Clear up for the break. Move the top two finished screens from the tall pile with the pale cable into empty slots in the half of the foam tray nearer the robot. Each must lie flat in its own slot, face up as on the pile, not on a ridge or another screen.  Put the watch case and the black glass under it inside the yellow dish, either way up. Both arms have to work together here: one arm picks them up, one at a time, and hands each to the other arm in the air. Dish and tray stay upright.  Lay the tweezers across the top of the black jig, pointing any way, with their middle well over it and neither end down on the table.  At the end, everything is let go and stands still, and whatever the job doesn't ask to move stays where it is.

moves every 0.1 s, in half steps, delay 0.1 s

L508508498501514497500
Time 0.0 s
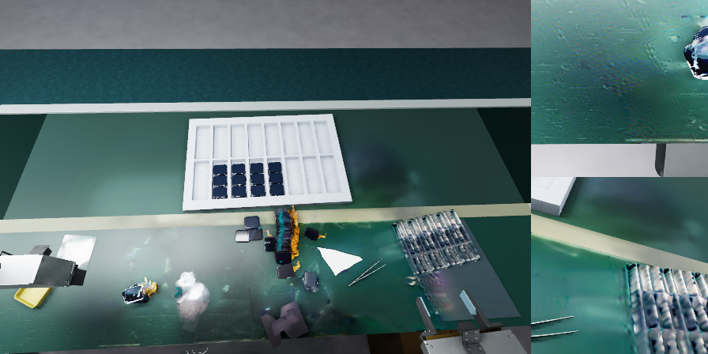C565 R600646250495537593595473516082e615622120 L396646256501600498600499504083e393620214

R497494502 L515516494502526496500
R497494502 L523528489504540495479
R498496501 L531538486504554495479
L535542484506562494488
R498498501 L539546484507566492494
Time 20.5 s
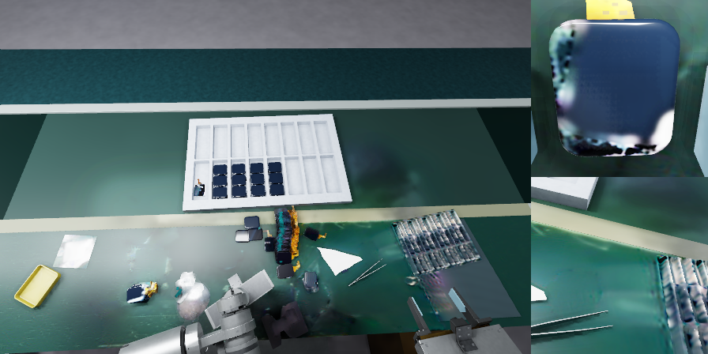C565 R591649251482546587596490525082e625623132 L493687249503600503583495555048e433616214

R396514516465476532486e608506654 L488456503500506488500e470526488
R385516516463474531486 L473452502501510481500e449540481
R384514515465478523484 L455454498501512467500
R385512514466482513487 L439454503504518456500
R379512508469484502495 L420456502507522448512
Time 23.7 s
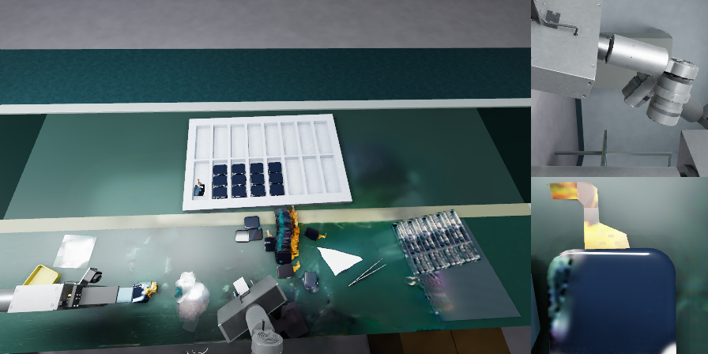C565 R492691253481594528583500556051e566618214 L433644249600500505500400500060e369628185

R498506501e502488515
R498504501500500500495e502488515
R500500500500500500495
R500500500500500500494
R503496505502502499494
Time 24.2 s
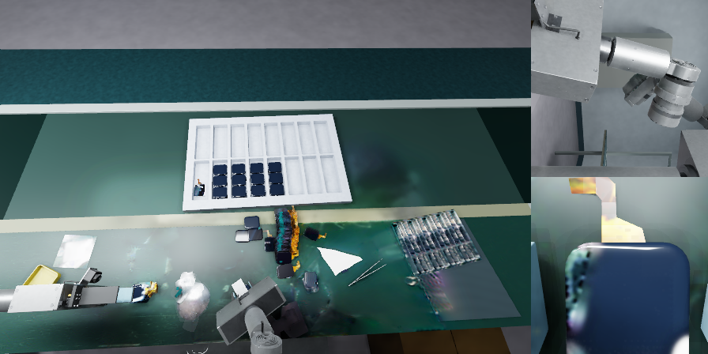C565 R492690252481594528583500556044e566618215 L433644249600500505500400500060e369628185

R500498500500500500494
R499498498500500500494
R498500501500500500494
R500500500500500500494
R500500500500500500494
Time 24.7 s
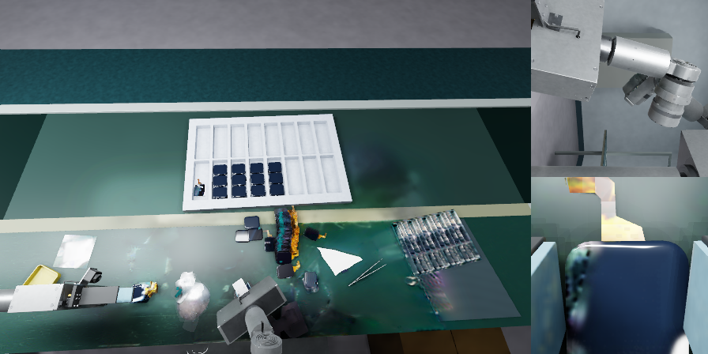C565 R492690252482594528583499556033e566618215 L433644249600500505500400500060e369628185

R499500498500500500494
R500500500500500500494
R500502500500500500494
R500498500500500500494
R500500500500500500494
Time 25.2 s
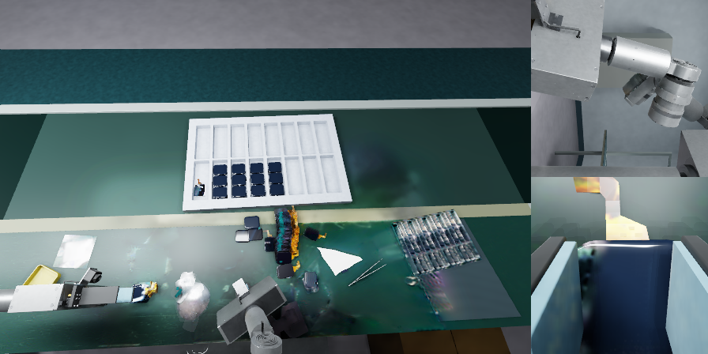C565 R492690252482594528583499556023e566618215 L433644249600500505500400500060e369628185

R500500500500500500494
R500500500500500500494
R500500500500500500494
R500500500500500500494
R499500503500500500495
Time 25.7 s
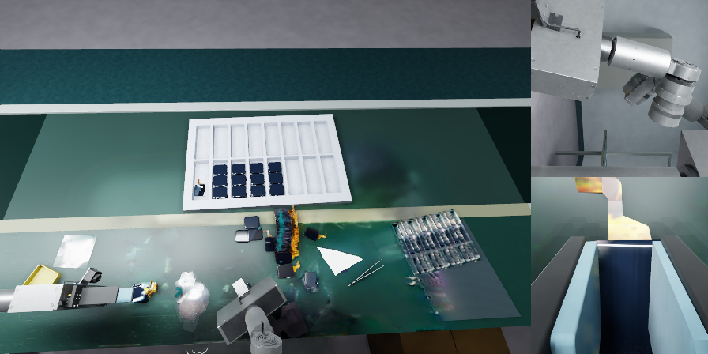C565 R492690252482594528583499556012e566618215 L433644249600500505500400500060e369628185

R500500500500500500495
R502500499500500500495
R500500500500500500495
hold
hold
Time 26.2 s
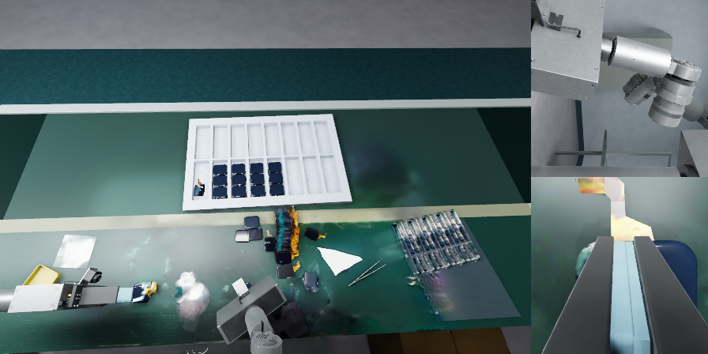C565 R491690252481594528583500556000e566618215 L433644249600500505500400500060e369628185

hold
R500498500498500501540
R500496500498500501540
R500498500498500501536
R500500500498500501517
hold
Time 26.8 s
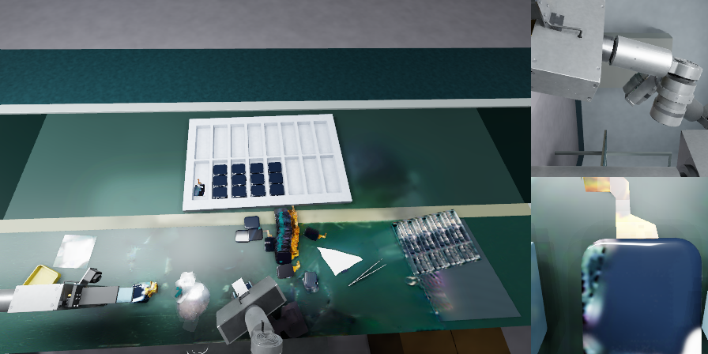C565 R491689252481594527583501556050e566618215 L433644249600500505500400500060e369628185

hold
hold
R502500503
R501500506
R501504506
R504506507
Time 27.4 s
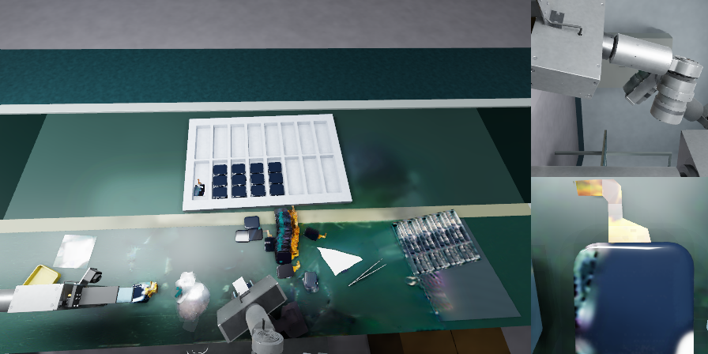C565 R492690253481594527583501556050e566617216 L433644249600500505500400500060e369628185

R502504503e506490515
R501504502e506488518
R502502503
hold
hold
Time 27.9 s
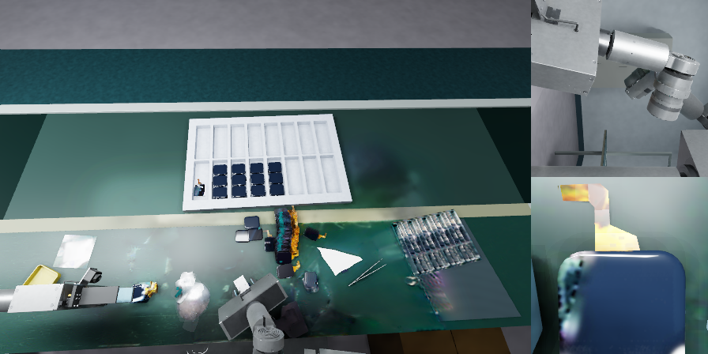C565 R492691254481594527583501556050e567616217 L433644249600500505500400500060e369628185

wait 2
R500502500
R500502500500498500495
R500500500500498500495
R500500500500500500494
R500500500500500500494
R500500500502500499494
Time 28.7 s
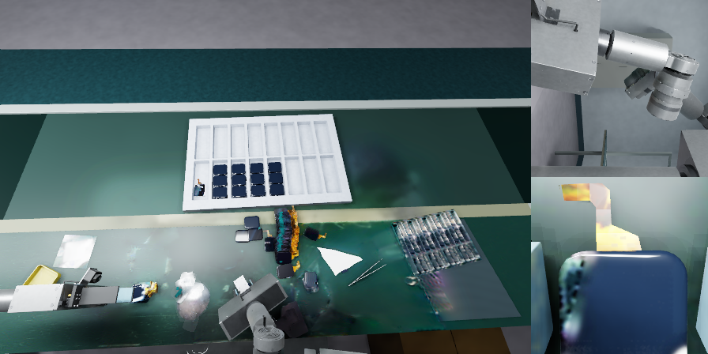C565 R492691253481594527583501556041e567616217 L433644249600500505500400500060e369628185

R500500500500500500494
R500500500500500500494
R500500500500500500494
R500500500500500500495
R501500502502500499495
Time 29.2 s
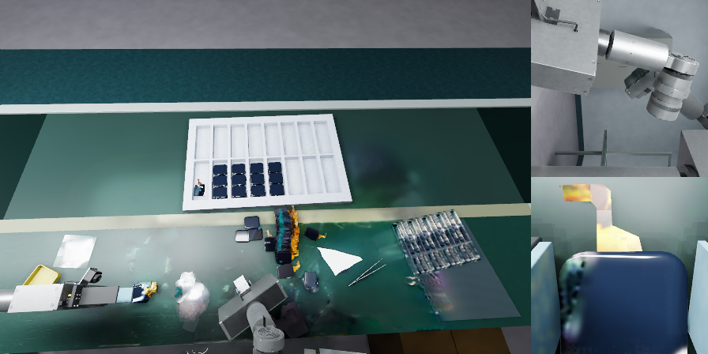C565 R492691254481594527583500556038e567616218 L433644249600500505500400500060e369628185

R500500500500500500507
hold
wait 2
R500490500
R500480500
R501468502
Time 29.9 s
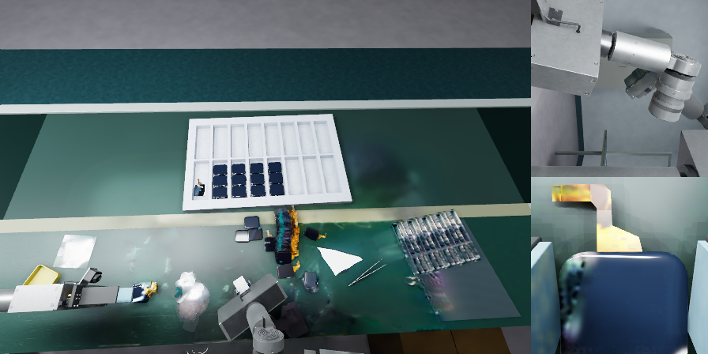C565 R492689253481594527583500556038e568615219 L433644249600500505500400500060e369628185

R501460502
R517456513504504502500
R532454523508508502500e537488532
R557464538512512500500e555494531
R577472552515516503500
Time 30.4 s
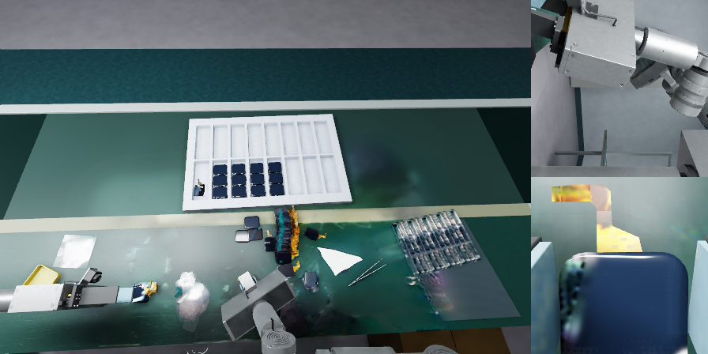C565 R499677259482592534586498552038e576614223 L433644249600500505500400500060e369628185

R593484560516520504500
R603492565518522503500
R604492567519522505500
R604494564519520505500
R604492564519520505500e580522474
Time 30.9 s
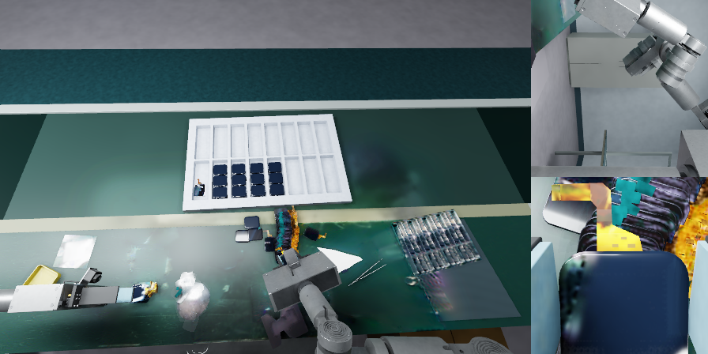C565 R526673276486583553594494533037e597617224 L433644249600500505500400500060e369628185

R605490566520520507500e575522470
R605492561518520508500
R606490563518520508500
R597488559518518508500
R588490553517516506500
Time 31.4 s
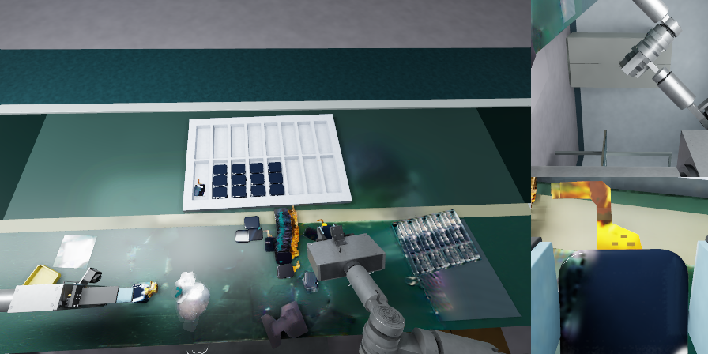C565 R552669294491570570599498514038e615620218 L433644249600500505500400500060e369628185

R567494540512512505500e533508474
R551496528509510504500e520508479
R524500514504506502500
R505502501
hold
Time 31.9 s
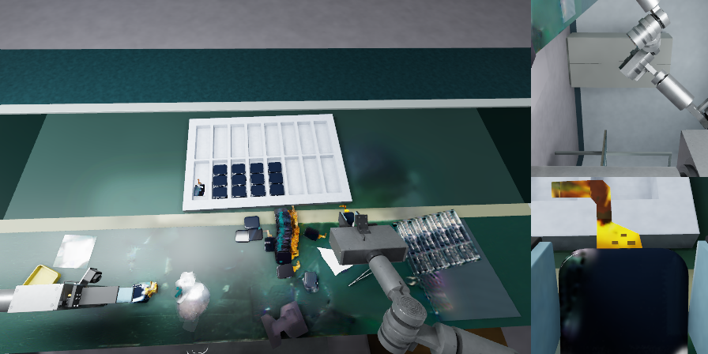C565 R563668301495565576600500507038e622621214 L433644249600500505500400500060e369628185

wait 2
R501504513
R499510526
R498514540
R497516550
R496518560502498499500
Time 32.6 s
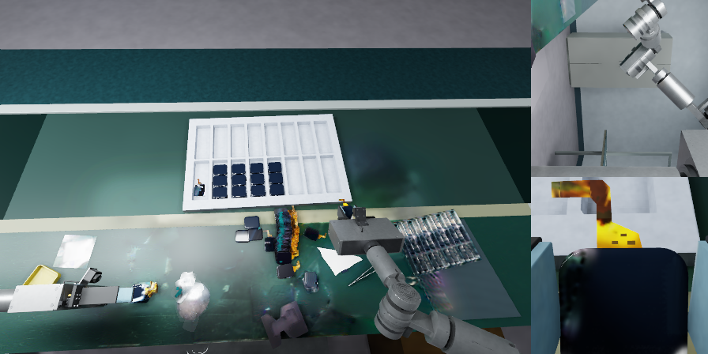C565 R564671309495565576600500506038e618619218 L433644249600500505500400500060e369628185

R495520570
R496522572
R495520570
R496520565
R494520561e437492518
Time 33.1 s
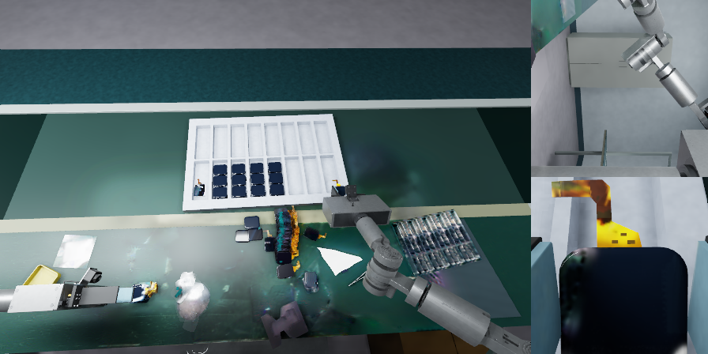C565 R563678328494565576600500507038e607616225 L433644249600500505500400500060e369628185

R495522547e437494511
R494522534
R496518521
R497516511
R499514505
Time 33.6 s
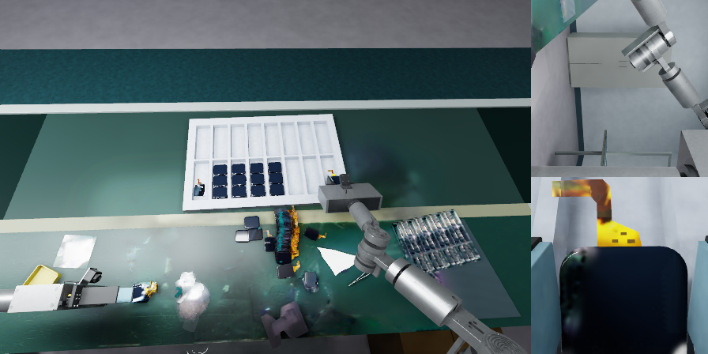C565 R562684336494565576600499508037e594614228 L433644249600500505500400500060e369628185

R498510501
R498504501
hold
hold
hold
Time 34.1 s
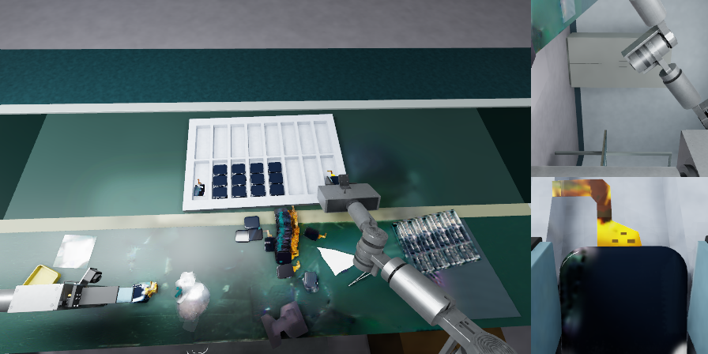C565 R562685336495565576600500507037e591614227 L433644249600500505500400500060e369628185

R499500498500500500514
R500500500500500500508
hold
hold
hold
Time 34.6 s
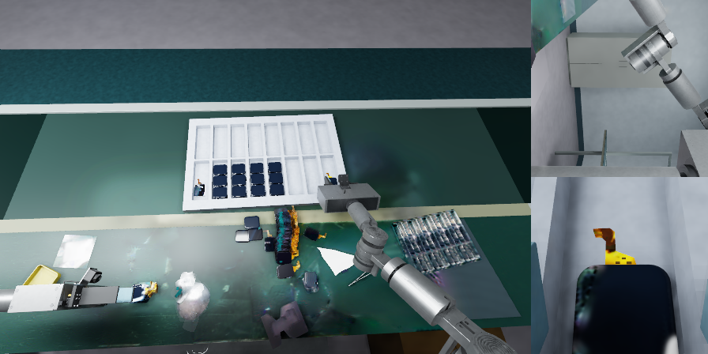C565 R562685336494565576600500508046e592614227 L433644249600500505500400500060e369628185

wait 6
R500492496
R499482491
R499476478495508507500
R496470465489514513500
R491468449480524521500
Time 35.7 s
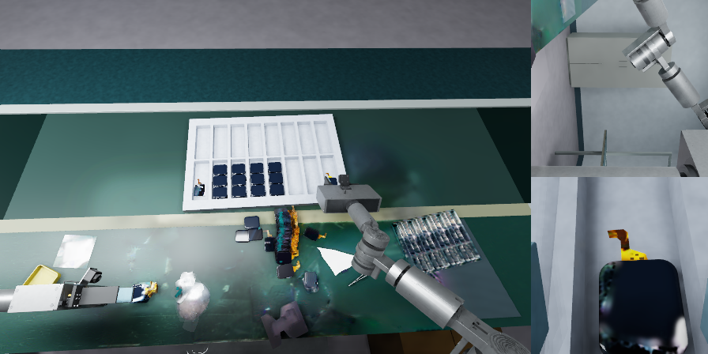C565 R560679332495567574600505502046e597614228 L433644249600500505500400500060e369628185

R487466438475534528500
R479472431472540532513
R476480424468546533513
R474486420467548531505
R473494418469550530500
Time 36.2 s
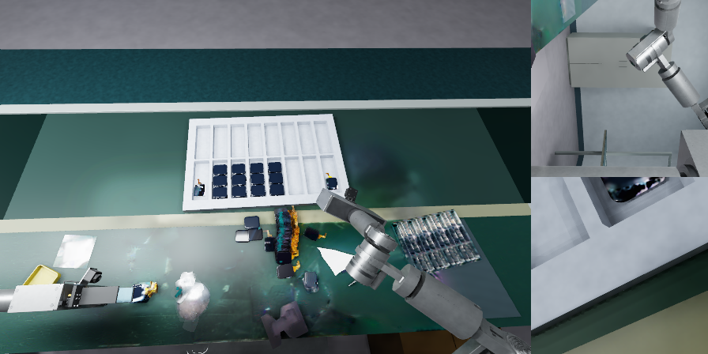C565 R557674311500586552586526456059e599615227 L433644249600500505500400500060e369628185

R474500416469552527500
R473504414470552524500
R471506410471554522500e456522477
R472508408472556519500e455524475
R465508405472558516500
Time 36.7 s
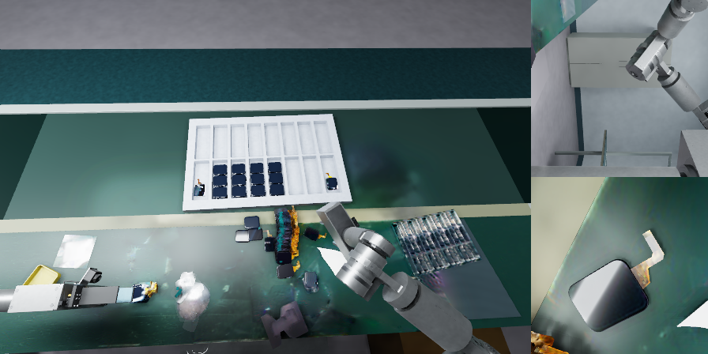C565 R550675287501597525543522412059e590619223 L433644249600500505500400500060e369628185

R466506406473560513500
R466506409476556510500
R468508412478552506500
R472512433484542505500
R480518449488530503500e495508487
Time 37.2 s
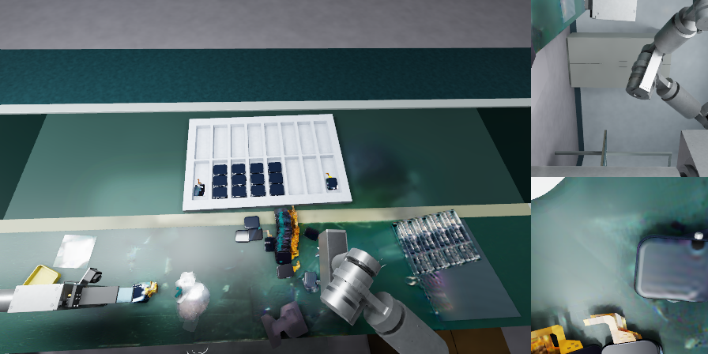C565 R542677263500600503491503400059e581623216 L433644249600500505500400500060e369628185

R489520469494516501500e511504498
R499518491499506498500
R501510497
hold
hold
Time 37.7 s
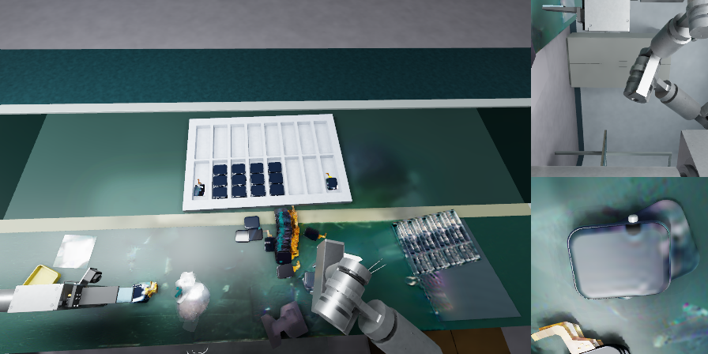C565 R541680259501600500483500402059e581625214 L433644249600500505500400500060e369628185

hold
R500508500500498500500
R497516502500496500500
R494524501500494500500
R494530501500492500500e512496509
R496532500498492501500e513494511
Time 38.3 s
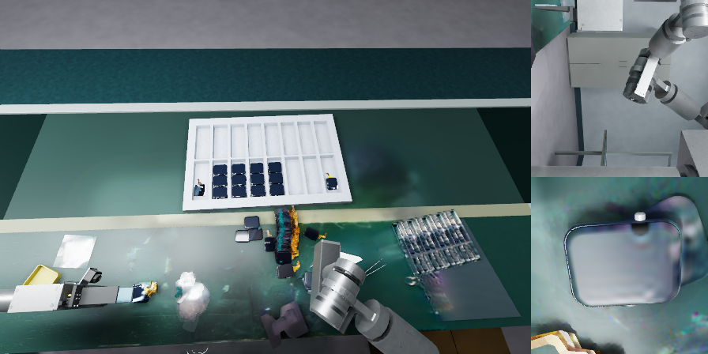C565 R538685259499600500488500401059e581625214 L433644249600500505500400500060e369628185

R501530502499494498500
R498522501
R498516501
R500510500
R500506500e516494512
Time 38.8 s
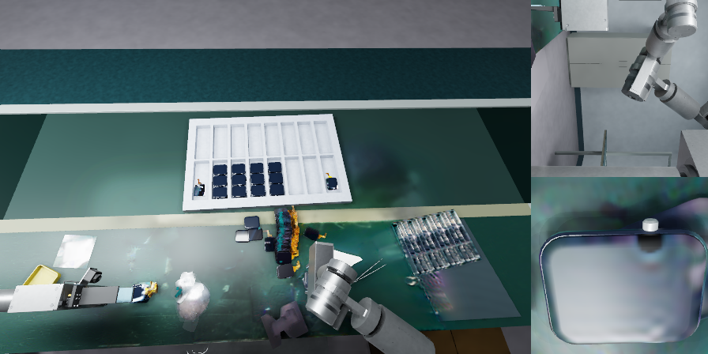C565 R539691260500600500489500401059e582624215 L433644249600500505500400500060e369628185

R500504500500498500495e514494513
R505500504502498499495
R500500500500500500494
R500500500500500500494
R503500501500500500494
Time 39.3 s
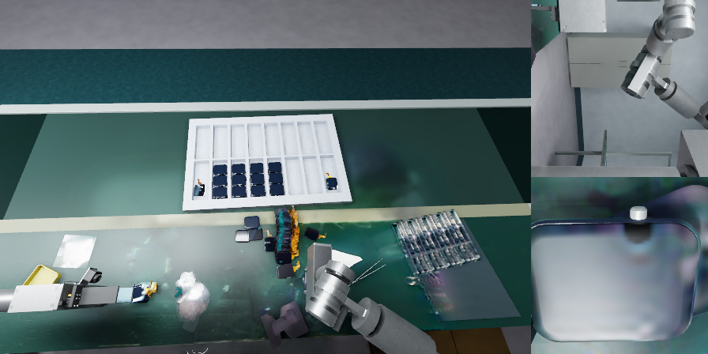C565 R538691259500600499490499400051e583624216 L433644249600500505500400500060e369628185

R502500499500500500494
R500500500500500500494
R500500500500500500494
R500500500500500500494
R500500500500500500495
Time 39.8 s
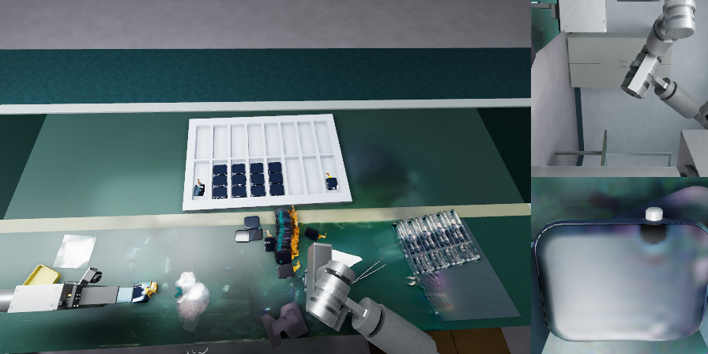C565 R538691259500600499490499400045e583624216 L433644249600500505500400500060e369628185

R500500500500500500495
R500500500500500500507
hold
hold
hold
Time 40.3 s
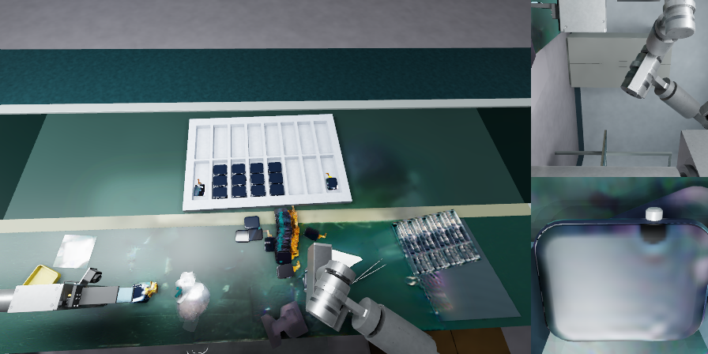C565 R538691259500600499490499400045e583623216 L433644249600500505500400500060e369628185

R500488500
R500476500
R496462500500500504500
R493450500501500506500
R480444498499498519500 L522500501
R467442496499496533500e538502506 L544500500
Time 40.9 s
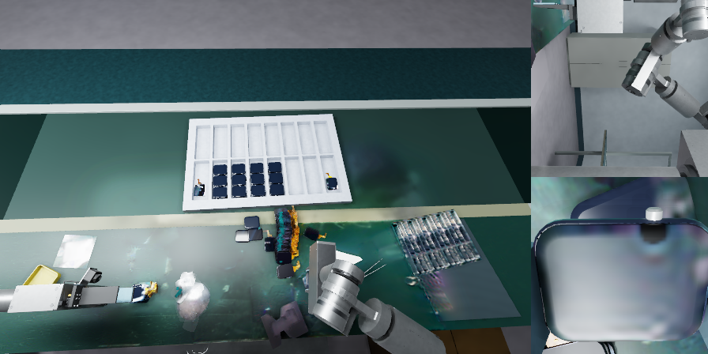C565 R535680259492600499491498400045e586624216 L434644249600501506501400500060e371629185

R455446494499496549500e551514491 L572500500501502497495
R446448490500496560500 L592500502501502497495
R441450486499496566500 L606498503499502498495
R436450486498496568500 L617498502
R439450487500496567500 L609498501
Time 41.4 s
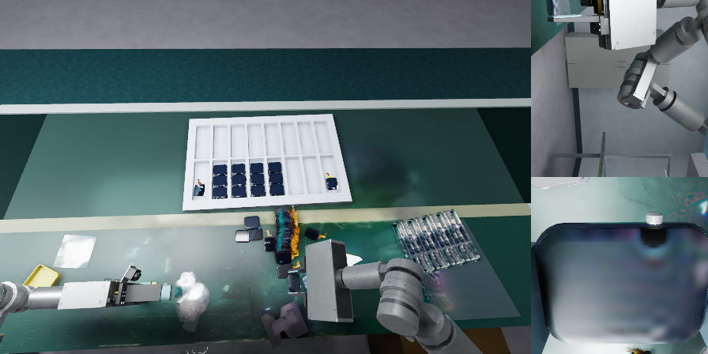C565 R519665256438579497498495400045e595629210 L460644250600500505500400500053e382634185

R439450487500496567500 L598498501
R439452487500498567500 L584498502
R438450485501498569500 L573498502e557510502
R443454485500498563500 L558498501e549508501
R446456487499500558500 L549496501
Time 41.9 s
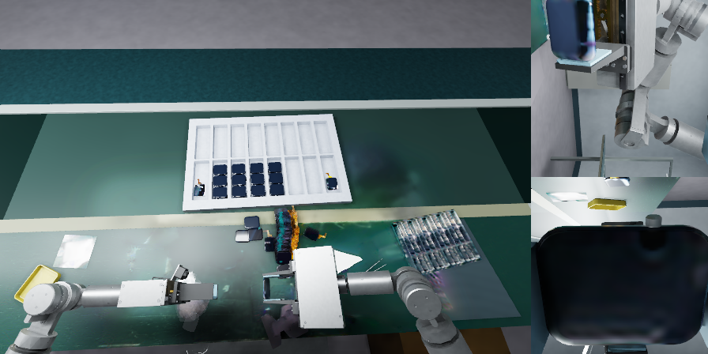C565 R502651253403525495505498400045e595636198 L482644251600499504499400500053e396637186

R458466492500500544500 L535498500
R471476494499500531500 L525498499
R484488496500500516500 L514500501
R496498500e506498506 L503500501
Re510498506
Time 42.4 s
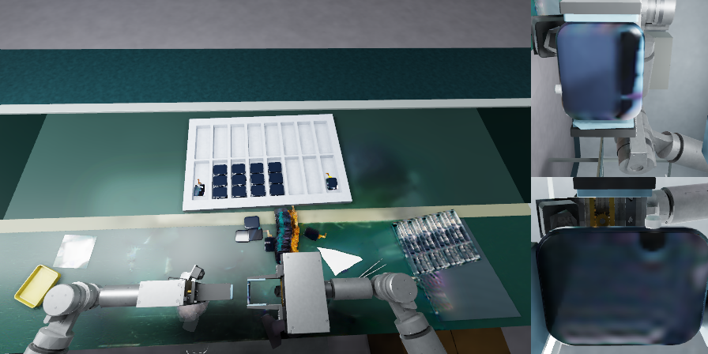C565 R495645251400500495505499400045e588636196 L487644251600499504499400500053e401637187

hold
hold
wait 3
L506500499500500500495
L512502497500500500495
L520502498
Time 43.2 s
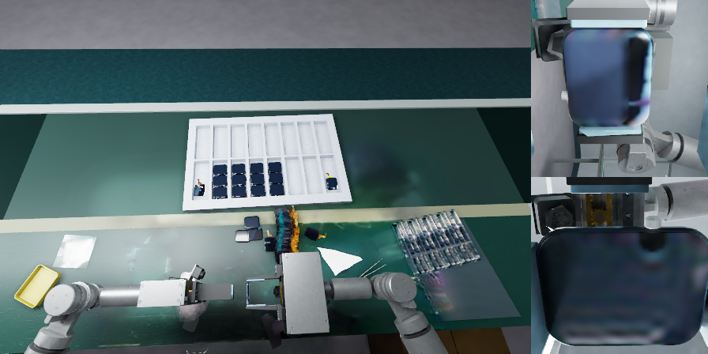C565 R495645251400500495505499400045e589636196 L488644251600499504499400500049e401638187

L524502498
L524502498
L524502498
L520502498
L515500498
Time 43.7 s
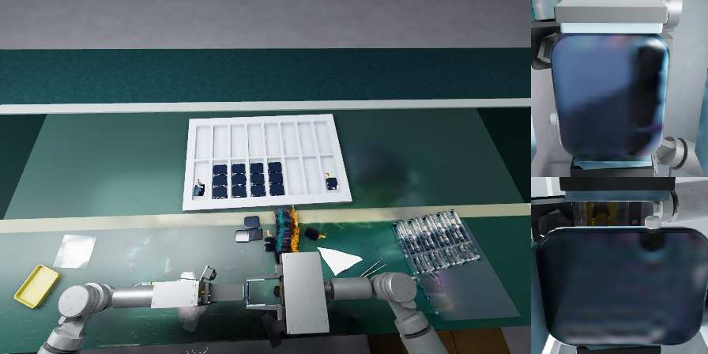C565 R495645251400500495505499400045e589636196 L495645250600499504499400500048e405638187

L512500500
L509500499e490498506
L504500500502500499495e487498505
L499502498503500501495
L500500500501500502494
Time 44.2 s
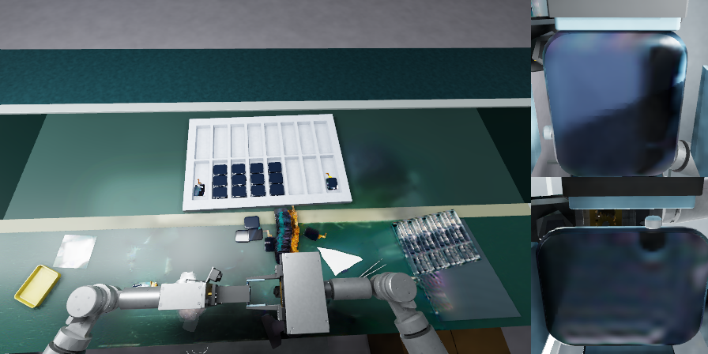C565 R495645251400500495505499400045e589636196 L497645250600499504499400500044e405638187

L500500500500500500494
L500500500500500500494
L500500500500500500494
L500500500500500500494
L500500500500500500494
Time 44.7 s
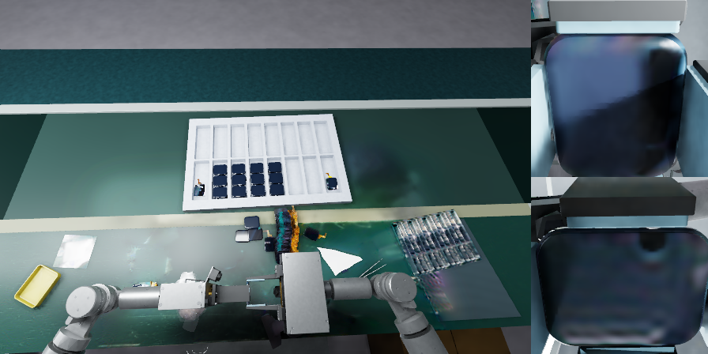C565 R495645251400500495505499400045e589636196 L497645250600499504499400500036e404638188

L500500500500500500495
L500500500500500500495
L500500500500500500507
hold
hold
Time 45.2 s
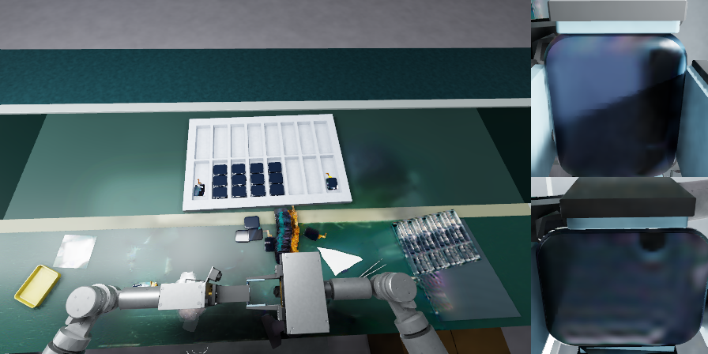C565 R495645251400500495505499400045e589636196 L497645250600499504499400500036e404638188

hold
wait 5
R500500500500500500514
R500500500500500500513
hold
hold
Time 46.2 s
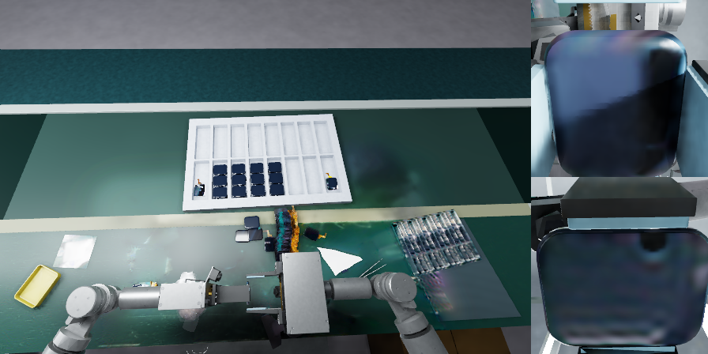C565 R495645251400500495505499400058e589636196 L497645250600499504499400500036e404638187

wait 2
R509500499 L491500501
R516498500 L483500498
R529504502500500493500 L462504499496500505500
R537510504502500487500 L446508499492500509500
R545522506505500474500 L424514500484498521500
